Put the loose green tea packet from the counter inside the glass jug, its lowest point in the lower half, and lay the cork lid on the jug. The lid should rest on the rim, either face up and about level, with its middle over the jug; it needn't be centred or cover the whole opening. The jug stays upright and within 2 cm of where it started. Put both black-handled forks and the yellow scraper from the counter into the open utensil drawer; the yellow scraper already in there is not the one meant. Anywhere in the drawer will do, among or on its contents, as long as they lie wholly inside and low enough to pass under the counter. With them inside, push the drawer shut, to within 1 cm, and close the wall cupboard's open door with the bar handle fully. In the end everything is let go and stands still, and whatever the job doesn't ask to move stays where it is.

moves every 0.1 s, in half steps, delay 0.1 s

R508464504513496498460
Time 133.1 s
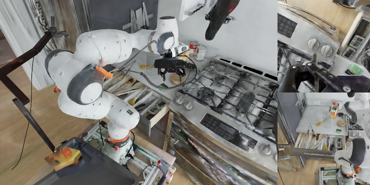C544 R546655429521598494409521534086e447581349

R515430506526492495460
R524382512545486494460
R526348515558482494460
R526330518565478494460
R523326520568476494460
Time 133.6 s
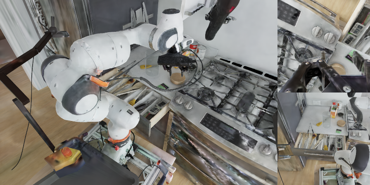C544 R550641431524596514408518535052e446584343

R522328523566474495460
R525328526566472495461
R528328527565472497470
R530328527565470497479
R532328526563470498487
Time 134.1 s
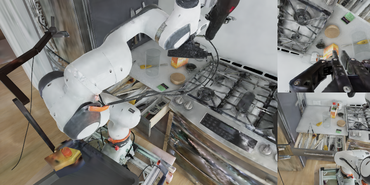C544 R555609433523580555404508528007e449592330

R532326526563470498500
R532326526563470498500
R531328524563470498500
R527352520553472498500
R524374515543476498500
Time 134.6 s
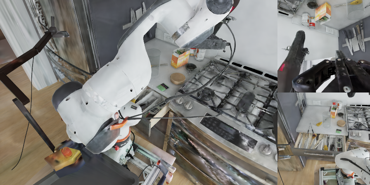C544 R561580437512552585401501514000e462595322

R516416511529484498500
R509448508518490497500
R505472506509494496500
R504482505505496496500
R504484505505496496500
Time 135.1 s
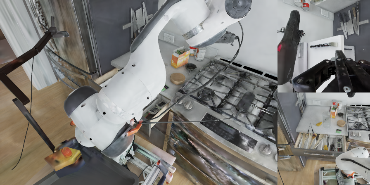C544 R563569438506539592400499507000e470597319

R504484505505496496500
R504486505
R504492502
R504496502
hold
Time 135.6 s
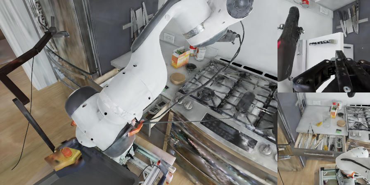C544 R563566438505537593400501505000e471597319

hold
hold
hold
R509500536500496500500
R515500571501494502500
R526500615501490502500
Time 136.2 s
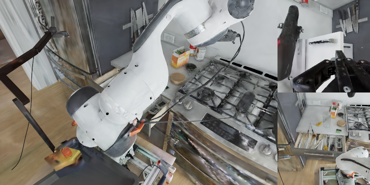C544 R563566440504536593400500504000e473596320

R534500646500488500500
R541500662500486500500
R543496665500486500500
R534494649499490498500
R524492629500494497500
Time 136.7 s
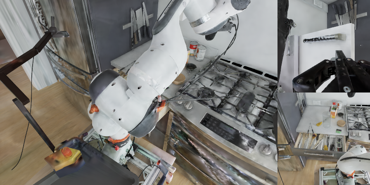C544 R567567467494534594400499494000e488590331

R503492598
R488494571499504498500
R471496549500508500500
R459496538498510501500
R442502546500514503500
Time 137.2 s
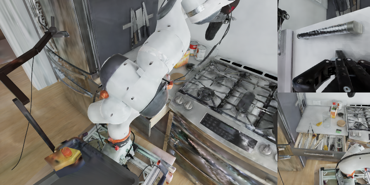C544 R566565485494533594400502493000e494584342

R427508557498518504500
R416516578496522505500
R411520594496526505500
R415522611495528506500
R424524619494528505500
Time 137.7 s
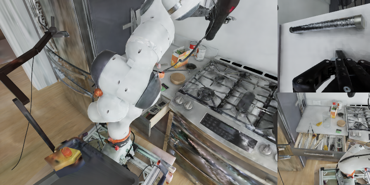C544 R553563499503532595400502502000e488580347

R440524627494528505500
R456522632495530504500
R476518635495530504500
R494512639497532502500
R512506643497532502500
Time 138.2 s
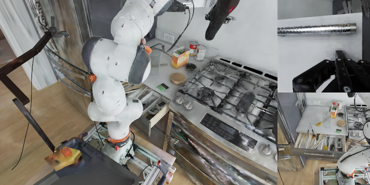C544 R540565523515533593401500516000e480574363

R526502648498532501500
R541500649498532501500
R555498651498532501500
R568496644500532500500
R578494639501530502500
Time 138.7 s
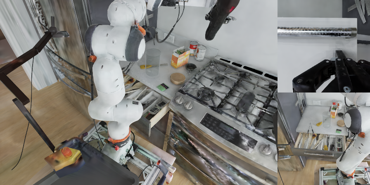C544 R541567548530535589405501531000e477573389

R575492614501526502500
R567492590501522502500
R557490563500518500500
R548488541498514501500
R545486527498514501500
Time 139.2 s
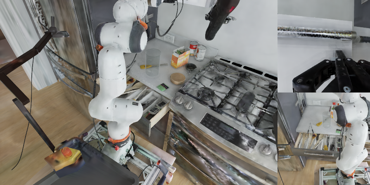C544 R548568567539533586409501541000e480579410

R544488519498514504500
R539490508498512504500
R534492502498510504500
R530492497498508501500
R527494492498508501500
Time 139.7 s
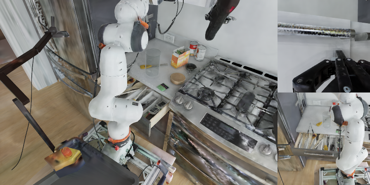C544 R551567571542533585410501544000e481582416

R526494491497508502500
R524496489497508502500
R523496490497506502500
R515498494
R506500498
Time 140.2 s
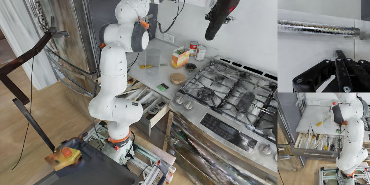C544 R554566570544534583411501546000e482582417

hold
R503502500
R503502500
R503502500
hold
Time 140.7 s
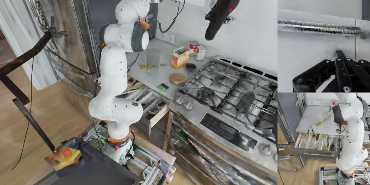C544 R554566570544535583412501547000e482582417

R503502500
hold
R503502500
R503502500
R503502500
R482508473500500500534
R461512444500500500534
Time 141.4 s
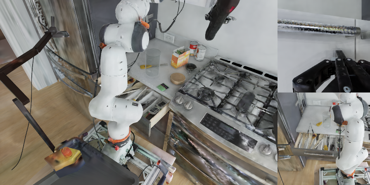C544 R554566570544535583412501547001e482582416

R430540420494502505532
R399564401489502508523
R375596406482500516515
R367624415474500522507
R368644424469500526500
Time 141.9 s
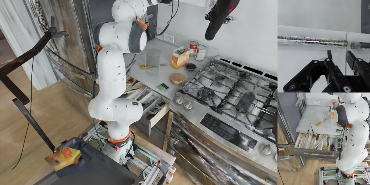C544 R545573562548540578414503551034e479577406

R370652432466500525500
R372652438466500525500
R375652443465500524500
R377650445465500524500
R379648448465500524500
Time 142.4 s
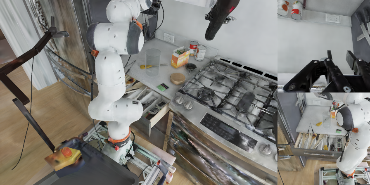C544 R527598556544562566416501554034e475574399

R380646450468500524500
R380644450468500524500
R380646453468498527500
R378648457467498530500
R378650461467500530500
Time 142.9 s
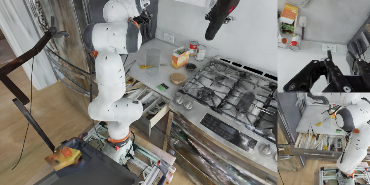C544 R510624550537579550418503557034e473575400

R380650463466500528500
R379650465468500527500
R379648465469500528500
R379646465467500530500
R381644464467500530500
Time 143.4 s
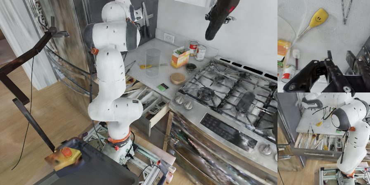C544 R493651546525592531419502559034e471577407

R381642464467502530500
R380640467469502528500
R382636469469502528500
R384632472469502528500
R396610475474502525500
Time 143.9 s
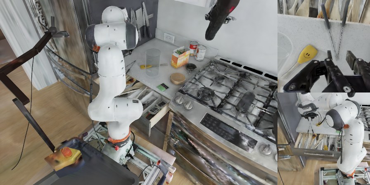C544 R476678542511599512421501562034e470582418

R408590481478502521500
R431552484485500516500
R448522487491498512500
R460500487496498508500
R466492485498498507500
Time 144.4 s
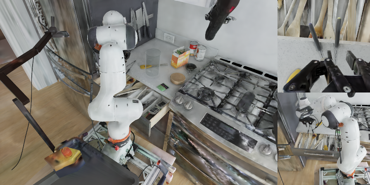C544 R468693541503600501422501563034e469587426

R467492482496498505500
R466494481495498506500
R470494483496496505500
R480494487
R493494490
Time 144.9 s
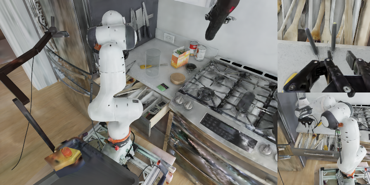C544 R464692540501600500422501563034e468587426

R501496492
R507498492
R507500492
R505502494
R501502494
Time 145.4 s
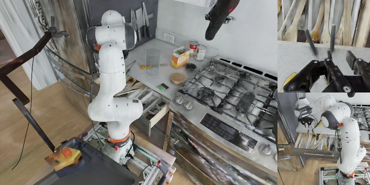C544 R463691539500600500422500562034e468587426

R499502496
hold
hold
hold
R501500504
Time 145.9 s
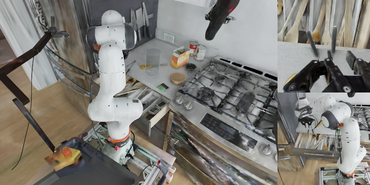C544 R463692538500600499421501562034e468587425

R501500504
R501502504
R501500504
R501500504
R501502504
R497532502
R493562500502502499500
R490584497502504499500
R489598498
R490584503
R492566506
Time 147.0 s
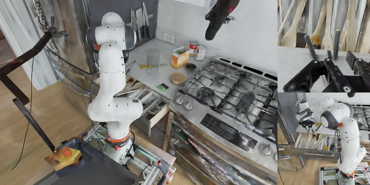C544 R463701537500600500421500561034e467588427

R494548509
R494536509500506500500
R494526509
R494520509
R496514511
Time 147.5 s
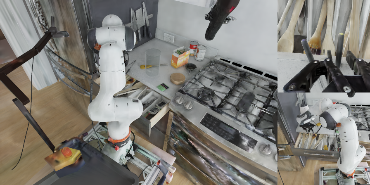C544 R462708536500600499421501562034e467590430

R496512511
R494510509
R494508509
R496504508
R496500508
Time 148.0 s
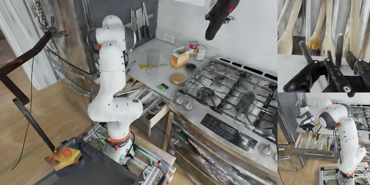C544 R462710537500600499423501563034e467590430

R499498506
R501498504
hold
hold
hold
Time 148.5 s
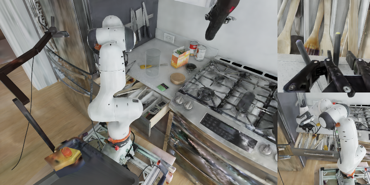C544 R461710538500600500423500564034e467591431

hold
R502498496
R502498496
R502498496
R502498496
R502498496
R502502496500500500466
R502504496500500500466
R502504496500500500468
R500504497500500500477
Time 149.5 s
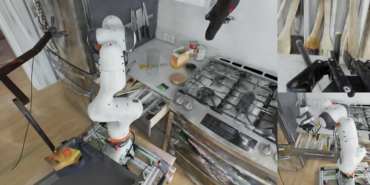C544 R462710538500600500423500564018e467591431

R500504497500500500486
R500504497500500500488
R491498484500500500488
R481492472500500500488
R481472462
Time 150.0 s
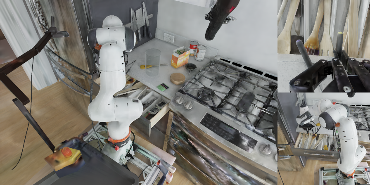C544 R461710538500600500423500564011e467591431

R486452451500498500490
R492446439503478498490
R495446426505458496490
R493460408506428495490
R493474398508408494490
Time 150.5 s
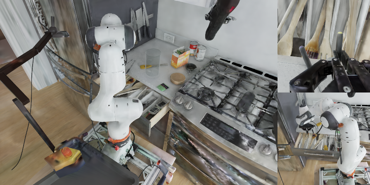C544 R458705532500600500416500554011e467586425

R497490395509396496490
R500500393513392498490
R507518395512390499490
R512530396510388500490
R519554401504388499490
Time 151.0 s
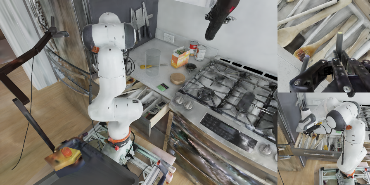C544 R456707516500600503400500493011e468580414

R523572408500390500490
R525588426497402500490
R525598444498414497490
R518594467500440497490
R512590483502460499490
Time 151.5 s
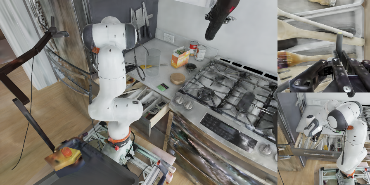C544 R460721501500600499423499437011e469579413

R506578495503476500490
R505566504504486499490
R505542506506492501490
R504522509506494501490
R506508511506494501490
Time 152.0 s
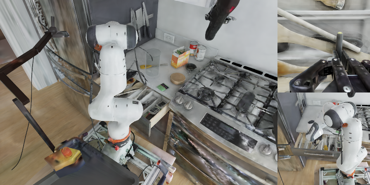C544 R460734498500600497430498428011e469584421

R506500511507494500490
R504498512507496500490
R506498511504496499490
R505500506
R505500504
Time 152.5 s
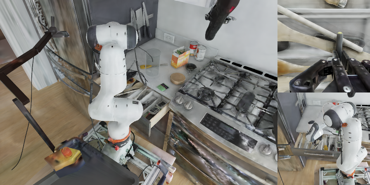C544 R460735499500600499431499427011e469584422

R504500502
hold
hold
hold
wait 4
R499500498500500500530
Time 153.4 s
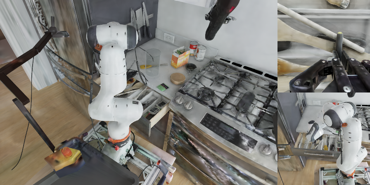C544 R461735499500600500432500427011e470584422

R499498498500500500530
R499498498500500500529
R500498500500500500521
R500496500500500500513
R500496500
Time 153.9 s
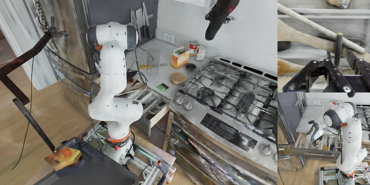C544 R461735499500600500432500427038e470584422

R500460500500502500500
R500424500500504500500
R514384505502532499500
R525354504500558500500
R536350515500586500500
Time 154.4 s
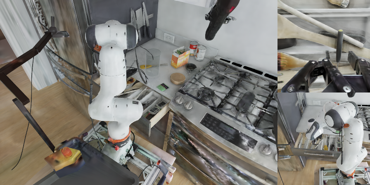C544 R462727502501600502428502431040e469582418

R542358526498602501500
R542380553497610502500
R540398577495614504500
R537422610495614506500
R532440633493612508500
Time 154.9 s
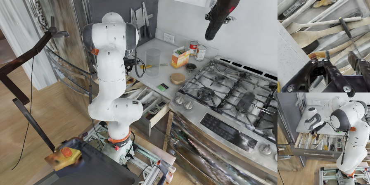C544 R471703511503600504401504486040e470577408

R520500617492586509500
R509554593490564507500
R501578554490538507500
R496576531490524507500
R493554520495514506500
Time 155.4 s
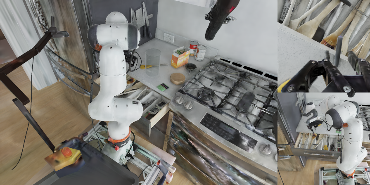C544 R476704527503600502404502528040e472583420

R493536518496512505500
R494516515499510506500
R494506512501508504500
R494500512501508504500
R494500509501508504500
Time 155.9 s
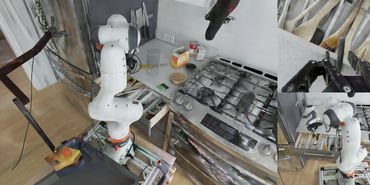C544 R476710528502600500405502530040e472586425

R493500508499508506500
R493500508498508504500
R495500506498506504500
R496502505
R496502501
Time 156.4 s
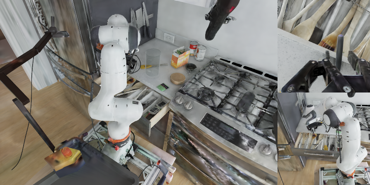C544 R475710529501600501405501533040e472586425

R496500498
R496498495
R496498495
R499496496
R499498496
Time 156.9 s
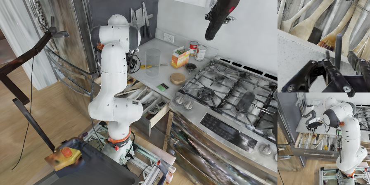C544 R475711530500600500406500533040e472587426

hold
hold
hold
R502500499502500499460
R502500499502500499460
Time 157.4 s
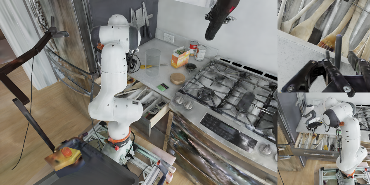C544 R475710530500600500406500533039e472587426

R502500499502500499461
R502500499502500499470
R502500499502500499479
R502500499502500499488
R502500499502500499488
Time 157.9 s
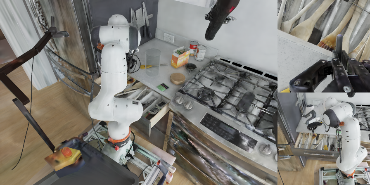C544 R475710530500600500406500533012e472587425

R502500499502500499488
R497482490
R496462481502498499490
R486452461504478499490
R476448441506458498490
R462462416509430498490
R456476401510410497490
R456504391512396499490
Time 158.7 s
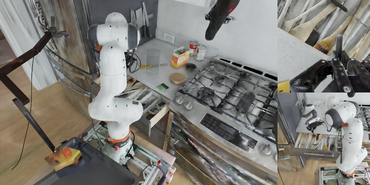C544 R470705524499600502401499514012e471582419

R457526385509390498490
R459562386503390498490
R460588390499390498490
R467600410498406497490
R477604430496422495490
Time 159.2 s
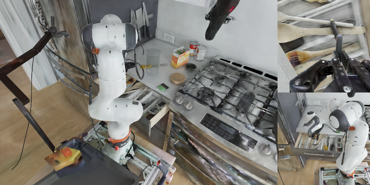C544 R460714504498600502413499450012e469578410

R488594461499448496490
R494588482500464497490
R497578500502478499490
R498570507503486500490
R500550510503490500490
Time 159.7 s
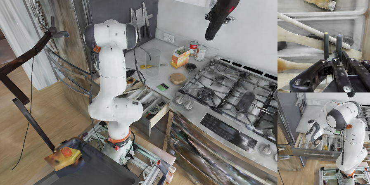C544 R458730495500600499429499429012e469581416

R501530512503492500490
R505514514503494500490
R505506516504494499490
R505502516504494499490
R506502515503494498490
